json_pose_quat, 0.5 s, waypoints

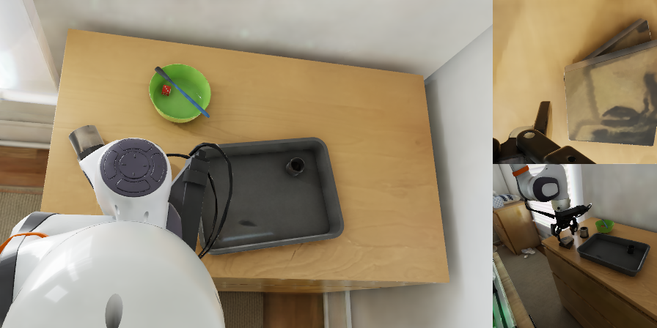R 432 24 41, 0 0 -100, -100 10 0, 88. Camera 287 4 850, 32 -20 -93, 4 -97 23
{"arm": {"position": [0.432, 0.024, 0.041], "rotation": [0.001, -0.672, 0.741, 0.002], "gripper": 0.088}}

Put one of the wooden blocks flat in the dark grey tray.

{"arm": {"position": [0.433, 0.023, 0.026], "rotation": [0.002, -0.671, 0.741, 0.001], "gripper": 0.084}}
